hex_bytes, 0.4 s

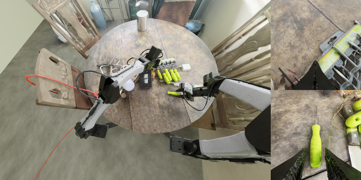R 253 556 162, -69 71 14, 20 1 98, 39. L 116 545 441, 36 69 63, 87 -1 -50, 0. Camera 589, -8 94 33, 100 8 0

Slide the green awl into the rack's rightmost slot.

8097F47FD80480080C939800800800800800800FFF
